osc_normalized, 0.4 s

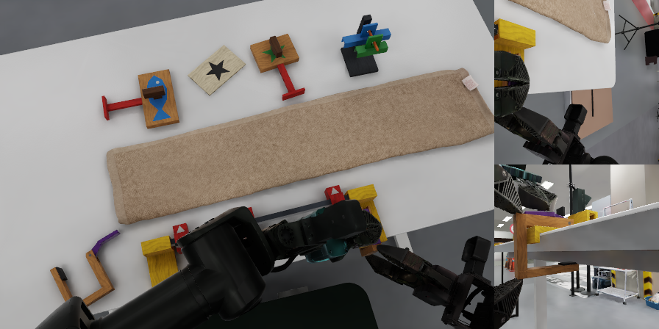R 255 -207 -15, 67 74 1, -1 3 -100, 81. L 284 -218 43, 3 -84 -55, -100 -2 -2, 0. Camera 170 50 856, 33 -8 -94, -23 -97 0

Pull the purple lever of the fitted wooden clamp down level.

[-0.003, 0.002, 0.003, 0.001, -0.007, 0.001, -0.99, -0.001, 0.018, 0.064, -0.007, 0.000, -0.002, 1.00]
